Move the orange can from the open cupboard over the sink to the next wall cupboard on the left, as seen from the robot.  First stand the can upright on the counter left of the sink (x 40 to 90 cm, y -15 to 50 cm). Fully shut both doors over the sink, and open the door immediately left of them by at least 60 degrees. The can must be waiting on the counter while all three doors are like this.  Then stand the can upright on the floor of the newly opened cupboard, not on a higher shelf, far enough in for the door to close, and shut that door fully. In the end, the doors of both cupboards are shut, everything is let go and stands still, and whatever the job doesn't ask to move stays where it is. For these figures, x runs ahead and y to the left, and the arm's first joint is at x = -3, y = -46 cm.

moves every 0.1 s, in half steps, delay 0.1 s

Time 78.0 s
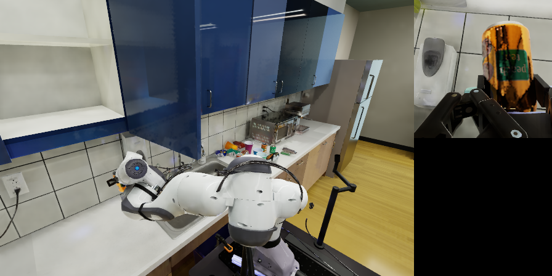C522 R395630450449555566426510434058e526580351

R521476499492514517490e520510483
R520482502495510510490e517508485
R520486502497506507490e515508486
R521490503
R520490502
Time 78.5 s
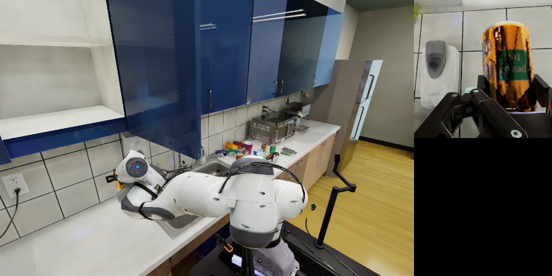C522 R395628449448553567421501438058e527580351

R520492502
R520490502
R517492501
R512496500
R507498500
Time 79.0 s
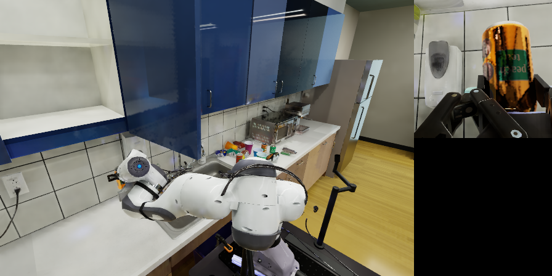C522 R397627449448553567420499439058e528581350

hold
hold
hold
hold
hold
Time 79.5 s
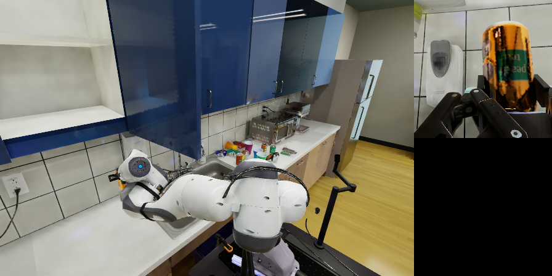C522 R398626449448553568421500439058e529581349

hold
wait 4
R496476498500502500490
R497450495
R493404488500506500490
R493370481500506500490
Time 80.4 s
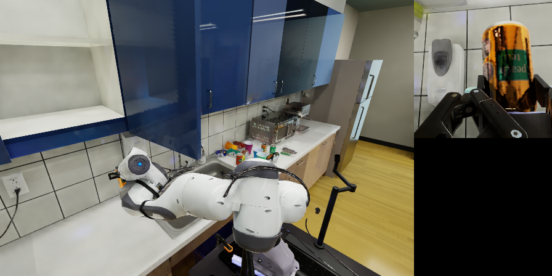C522 R399623450449553568420500440058e530581349

R490342476502506499490
R490330476503508498490
R490328480503508498490
R489328486506510499490
R485328491506508499490
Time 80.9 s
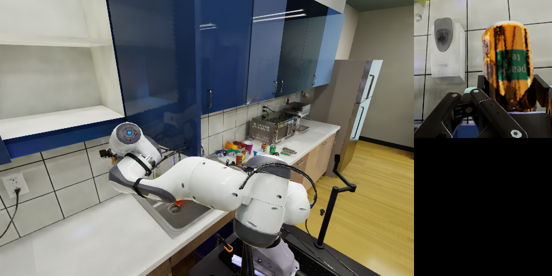C522 R398594446451554568418498443058e532578350

R482328497506510499490
R475328506503508498490
R470324512502506499490
R463330520
R460334527
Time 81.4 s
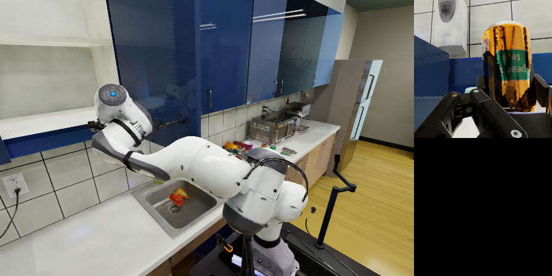C522 R395564444454553571416500446058e528574355

R461360531500498500490
R463384532
R470426521
R479458511
R485478502
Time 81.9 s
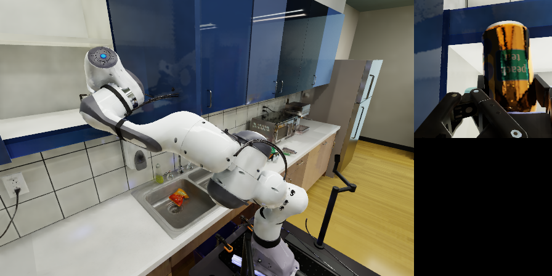C522 R391544449453553571416500445058e521568367

R489486497
R492490498
R494488501
R496490505
R499492506
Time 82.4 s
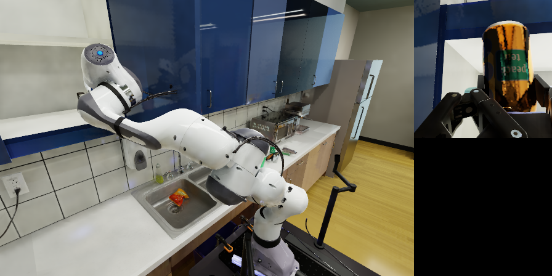C522 R389542449453553571417501445058e520567369

R499496503
hold
hold
R499504498
R499504498
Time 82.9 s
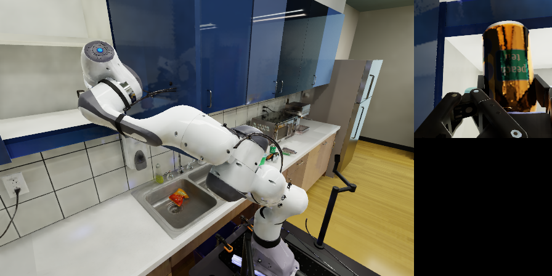C522 R389541449453553571416500445058e520565371

hold
hold
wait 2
R483502525502498499490
R465502550
R439506580502496499490
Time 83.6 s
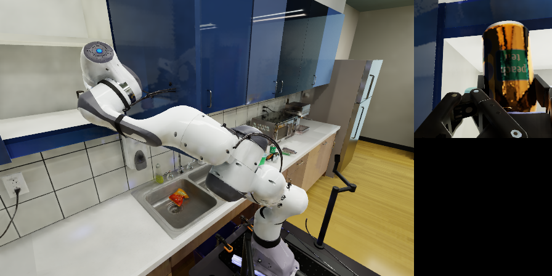C522 R388542450454553571416500445058e518566373

R421508601500492500490
R423508595501490502490
R430506577499488503490
R448504542499488503490
R459506514498488501490
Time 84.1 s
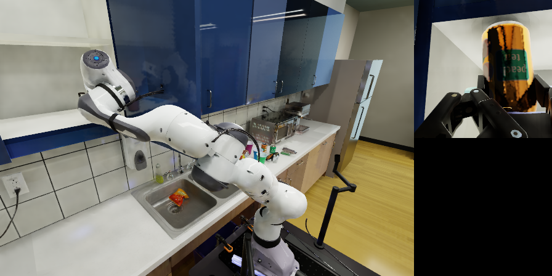C522 R378546468455553572415501447058e508567385

R467508497498488501490
R473514491498488501490
R480512494498488501529
R482508497498490501529
R486508500500490500529
